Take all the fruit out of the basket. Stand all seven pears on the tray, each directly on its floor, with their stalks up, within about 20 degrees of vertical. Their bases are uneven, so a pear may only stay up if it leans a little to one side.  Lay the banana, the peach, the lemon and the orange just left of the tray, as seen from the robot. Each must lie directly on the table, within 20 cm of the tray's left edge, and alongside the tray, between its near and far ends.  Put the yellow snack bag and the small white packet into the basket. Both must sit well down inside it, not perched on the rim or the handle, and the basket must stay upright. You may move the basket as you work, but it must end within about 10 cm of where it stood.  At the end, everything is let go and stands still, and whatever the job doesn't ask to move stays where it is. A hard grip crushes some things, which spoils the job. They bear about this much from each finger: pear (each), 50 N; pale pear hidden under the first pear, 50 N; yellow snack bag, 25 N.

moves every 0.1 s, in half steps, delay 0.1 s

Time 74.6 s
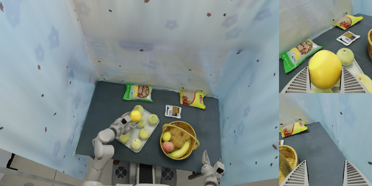C561 R616809311536560572586509449085e584725170 L496807374547564561568518429072e424780255

L386532540485476511500
L380538532483478515500
L381546524481480515500
L391558522483482515500
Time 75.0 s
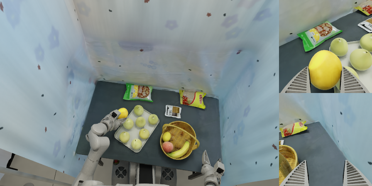C561 R616809311536560572586509449085e584725170 L473815381532574559577516438072e419776263

L403568519487484513500
L438566511490490509500
L468558506496494504500
L490534503
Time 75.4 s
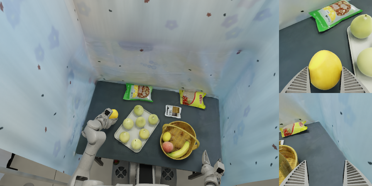C561 R616809311536560572586509449085e584725170 L457827384521581555581517444072e416774266

L498514498
hold
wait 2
L496510496
L494520492
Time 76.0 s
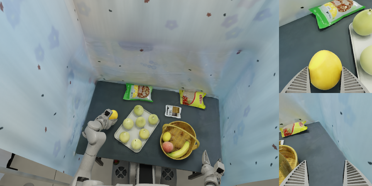C561 R616809311536560572586509449085e584725170 L457830384520581555582517445072e418775265

L498522492
L500518494
L502514498
L502512498
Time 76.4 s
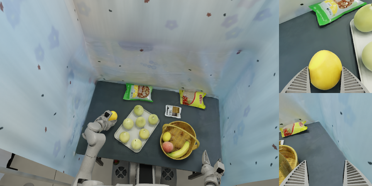C561 R616809311536560572586509449085e584725170 L456834384520581555582517445072e419776263

L502508498500502500514
L502504498500500500514
L500502498500500500509e508506498
hold
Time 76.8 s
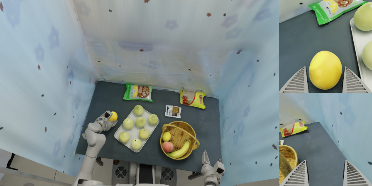C561 R616809311536560572586509449085e584725170 L456835384520581555582517445084e419776262

L502502498
hold
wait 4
L501482488
L503464478500502500500
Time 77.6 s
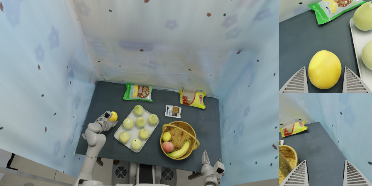C561 R616809311536560572586509449085e584725170 L456834383521581555581517445085e419777261

L516444463502508502500
L530432454504512502500
L561432441506520502500
L581434434508526504500
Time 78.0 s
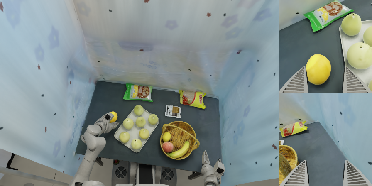C561 R616809311536560572586509449085e584725170 L462823376524580555577519439085e415773260

L595442433510530503500
L599450435510530503500
L605460436510532503500
L605464440512532503500
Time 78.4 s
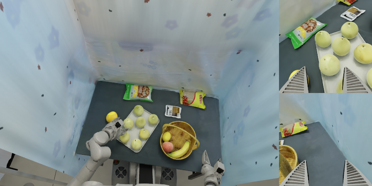C561 R616809311536560572586509449085e584725170 L482811362535576554562525426085e411770258

L605468446512532503500e487486527
L607472448512532503500e492486542
L604474451514534505500
L604476453516536507500
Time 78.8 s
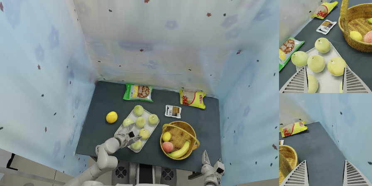C561 R616809311536560572586509449085e584725170 L506807349546573550542532415085e409769264

L606478454516540509500
L604478459518544509500
L600484463521550513500e526490583
L600494457521556517500e535488590
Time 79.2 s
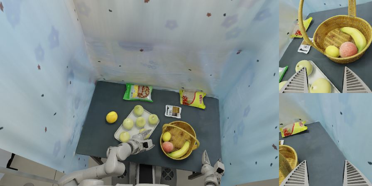C561 R616809311536560572586509449085e584725170 L528805336556572541512542410085e412767278

L588494463519558519500
L575488472521558521500
L557492479521558521500
L547496484519558523500e525434599
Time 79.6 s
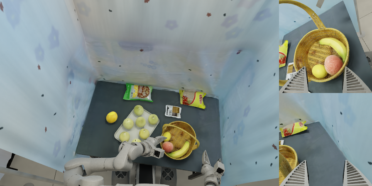C561 R616809311536560572586509449085e584725170 L545806325559577525469550419085e419762296

L531508480519560525500e525422599
L520502499521558525500
L514508497521556525500
L514510493519558525500
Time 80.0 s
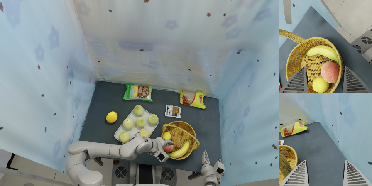C561 R616809311536560572586509449085e584725170 L550810320552585510431549447085e425749313

L512512493519558527500e556404581
L512506505521558527500e568390581
L517498515523558525500
L519498515523558523500
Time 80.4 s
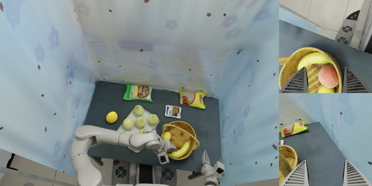C561 R616809311536560572586509449085e584725170 L552814316536593502408536486085e437733327

L517500511521558525500e596394543
L515500515521556527500e606390531
L519492527525556525500
L519492527523558525500
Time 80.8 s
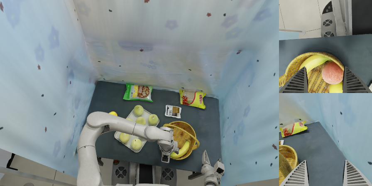C561 R616809311536560572586509449085e584725170 L554816319519598504406517529085e456714334

L515494525523558527500e612412488
L518492531523558527500e613414476
L518496533521558525500
L514504529519558523500
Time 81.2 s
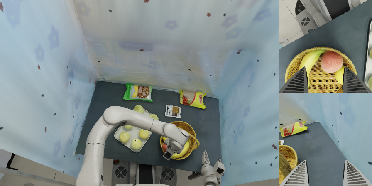C561 R616809311536560572586509449085e584725170 L556816324504599514424494565085e477700332

L507520524515544517500e578460462
L501532516511532513500e564464465
L501512516508516508500
L502500504504504502500
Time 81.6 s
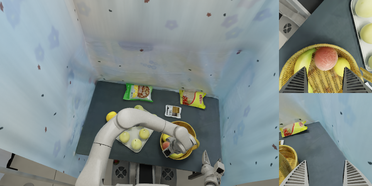C561 R616809311536560572586509449085e584725170 L557820329498597523446480582085e491693326

hold
hold
L498500504
L498500504
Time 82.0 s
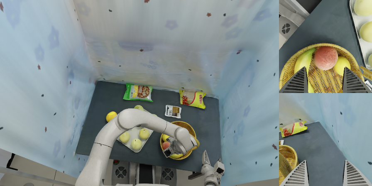C561 R616809311536560572586509449085e584725170 L557820328498597524447479582085e492693325

L498500504
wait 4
L494520504498502500496
L488542507496502500500
L486548499494500500500e504510500
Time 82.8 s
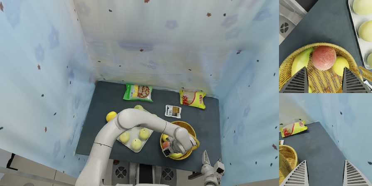C561 R616809311536560572586509449085e584725170 L556823330498597524447478582082e492694325

L488542495e506504498
L494534502
L494536500
L494532494
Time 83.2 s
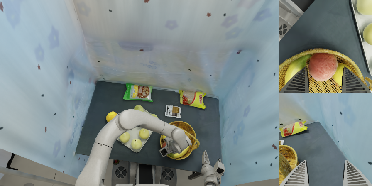C561 R616809311536560572586509449085e584725170 L553831331497597523448479583080e492696325

L496528494
L498516496496500500495
L502506496496500500495
L500502494498502500490
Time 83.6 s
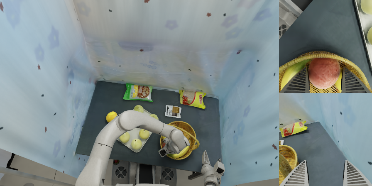C561 R616809311536560572586509449085e584725170 L553835331497598522447480583076e492699326

L500502492498502500490
L502502492498500500490
L502502494498500500490
L500502494500500500495
